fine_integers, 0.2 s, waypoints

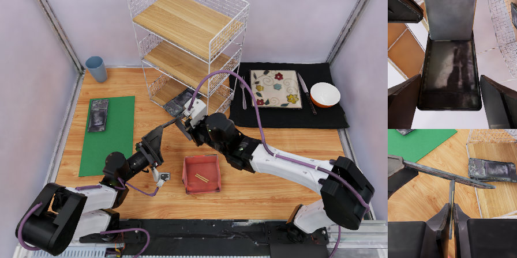R 293 48 212, 66 68 -32, 73 -67 9, 4. L 285 143 183, 67 -74 -3, 30 30 -91, 75. Camera -162 5 971, 51 2 -86, 1 -100 -2
29344,4751,21245,-20429,-9762,-15311,430,28479,14290,18341,-2735,18068,-14764,7481

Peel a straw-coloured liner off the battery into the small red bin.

29550,4887,20620,-20425,-10148,-15431,365,28479,14290,18343,-2734,18067,-14765,3445
